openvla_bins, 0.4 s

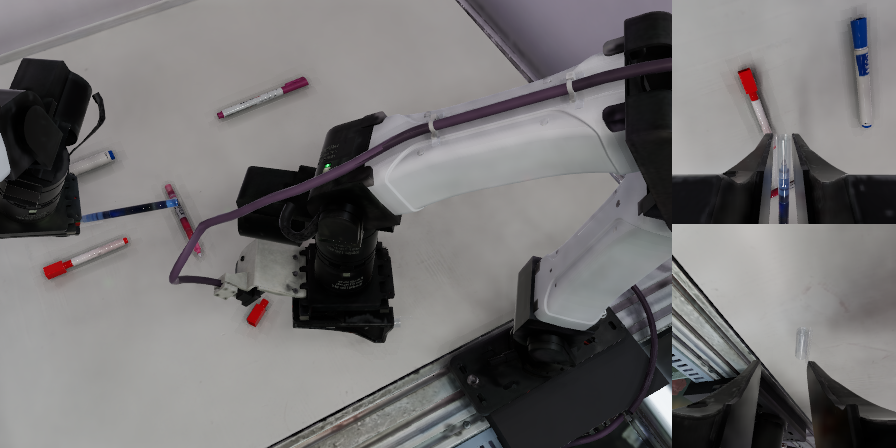R 39 104 705, -4 62 79, -4 -79 62, 38. L -323 -1 729, -47 31 83, -21 -95 23, 14. Camera 718, 0 -50 -86

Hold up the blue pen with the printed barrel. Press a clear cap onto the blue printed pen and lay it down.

128 129 128 128 128 125 113 99 117 147 103 118 103 0
